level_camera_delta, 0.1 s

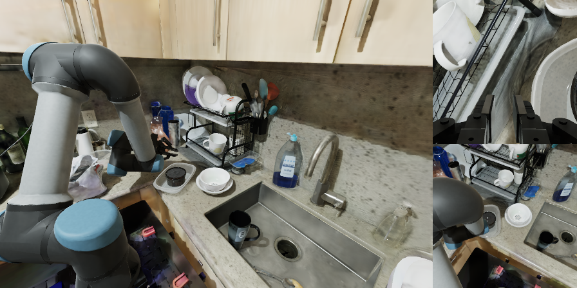R -208 443 830, 77 46 45, -6 75 -66, 16. Camera 579, 1 42 91, 100 -3 0

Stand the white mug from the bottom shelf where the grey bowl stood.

R537486553473492490499
